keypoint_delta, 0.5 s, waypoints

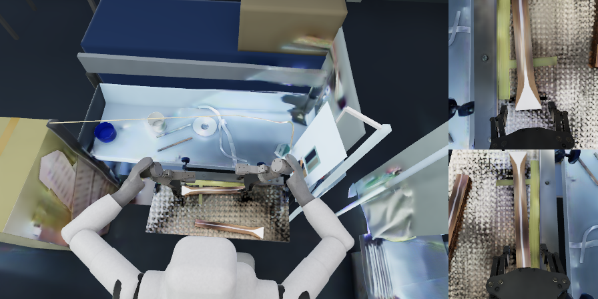R 80 1153 407, -64 77 -1, -2 0 100, 54. L -191 1188 398, 39 92 1, 2 0 -100, 72. Camera 1229, 1 89 46, 100 -1 0

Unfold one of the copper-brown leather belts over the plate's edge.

R500500500500500505500500496 L503517498500500500500501500
